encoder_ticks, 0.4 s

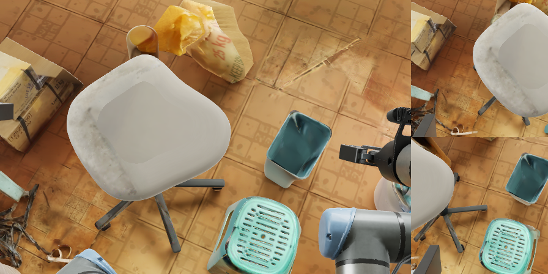R joints -92 -58 -129 -56 103 2, 368 -364 1110, 44 21 -87, 2 -97 -22, 88. L joints -46 -54 -110 -84 71 41, 377 343 1229, 46 0 -89, -2 -100 -1, 88. Camera 11 -70 2052, 37 2 -93, 4 -100 0
1002,1384,585,1407,3223,2075,88,1529,1429,792,1088,2856,2516,88

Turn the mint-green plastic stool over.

856,1200,451,1639,3390,1977,88,1529,1429,792,1088,2856,2516,88
